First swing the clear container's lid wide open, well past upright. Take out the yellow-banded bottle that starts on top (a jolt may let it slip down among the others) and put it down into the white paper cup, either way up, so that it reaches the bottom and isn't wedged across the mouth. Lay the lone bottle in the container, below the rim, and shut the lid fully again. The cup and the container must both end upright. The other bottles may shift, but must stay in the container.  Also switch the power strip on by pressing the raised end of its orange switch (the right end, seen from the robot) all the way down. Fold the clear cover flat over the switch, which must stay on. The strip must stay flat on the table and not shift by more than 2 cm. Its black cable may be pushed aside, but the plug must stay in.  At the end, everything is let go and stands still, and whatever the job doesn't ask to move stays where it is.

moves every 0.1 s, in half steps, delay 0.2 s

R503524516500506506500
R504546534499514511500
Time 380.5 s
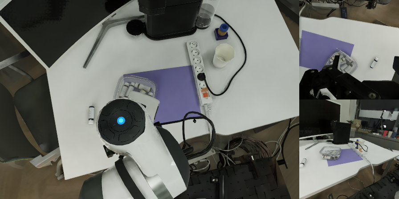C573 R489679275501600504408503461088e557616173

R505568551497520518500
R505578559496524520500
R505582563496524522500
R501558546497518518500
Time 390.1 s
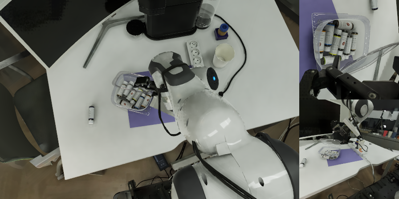C573 R491748337438577516426436520088e535612249

R511464564
R510480568
R510494576
R515500590
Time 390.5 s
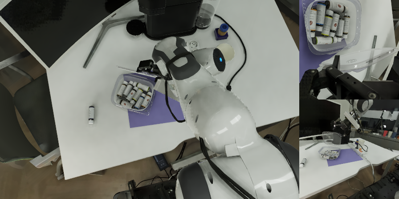C573 R494738348438577517426436520088e536612249

R516502600
R507516571489502493460
R496528537479506487460
R481540491471512480460
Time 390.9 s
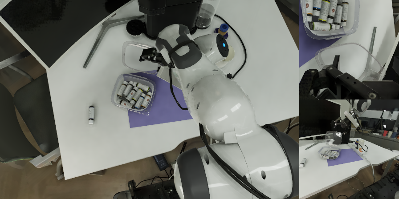C573 R497737359439577517426436521087e536615254

R469546459465514475462
R464546442462516470471
R466546437463518467480
R473552439463520467489
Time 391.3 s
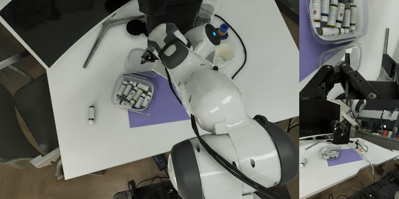C573 R496743358447585507421448534053e533618258

R480558441463520467500
R489566455464518469500
R493566471467516472500
R495558489472514477500
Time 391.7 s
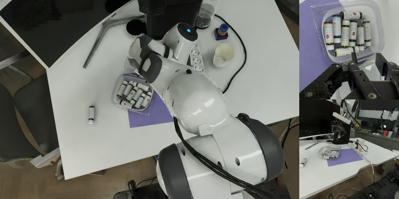C573 R491751348462592493418470549037e528619259

R497540503481510485500
R496532507484508488500
R495526510486506489500
R494524508486504489500
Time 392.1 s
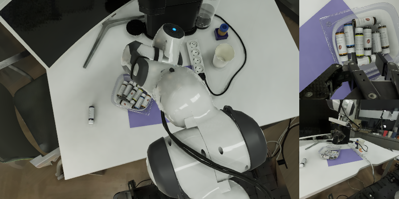C573 R491759344472594482419487558037e524623263

R492522507489504491500
R492520507491502492500
R492520507491502492500
R492518507491502492500
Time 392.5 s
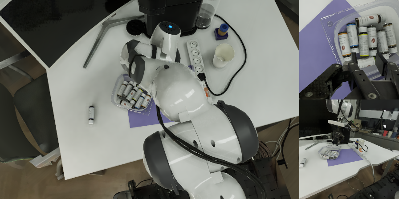C573 R492763344475594478421493561037e522627266

R492516507491502492500
R492510507494502493500
R491504505
R491500505
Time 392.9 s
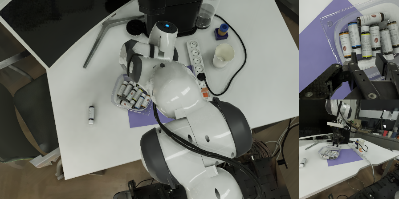C573 R492766344477594474422498562037e520630269

R490496503
R492494502
R492496502
R492496502
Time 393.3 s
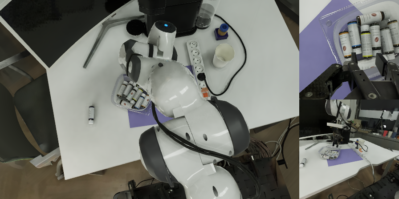C573 R492767345478594474422499563037e520631269

R494500502
hold
hold
hold
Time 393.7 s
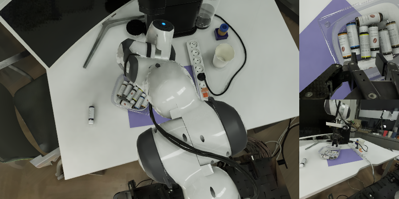C573 R490766345479594473422500562038e519631269

hold
hold
hold
hold
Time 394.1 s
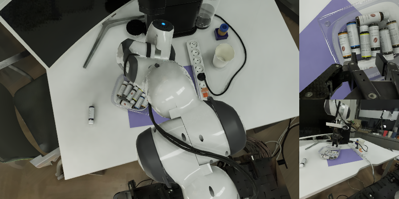C573 R491767345479594473422501562038e518631269

R492518500511496495484
R486538502519492486484
R478558503529488479487
R476568497532488476500
R485556492528490481500
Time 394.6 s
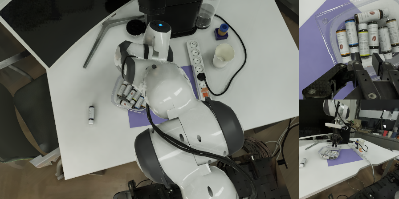C573 R490768346483596477420500561023e517632269

R496546493521494485500
R506538498518496490500
R513524500513498494500
R515524500509500495500
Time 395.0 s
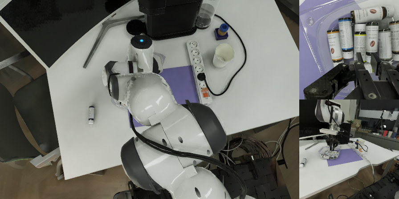C573 R485777345493599487417501556021e510634267

R512522498507500496500
R510522499508500498500
R508518498508500498500
R506518498506500498500
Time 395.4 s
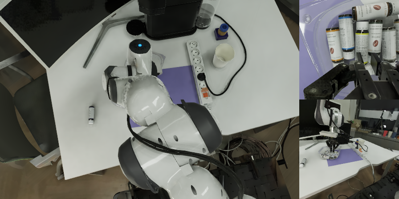C573 R486781346495599490417501556021e508636268

R503518497
R501520498
R501526498
R501526498
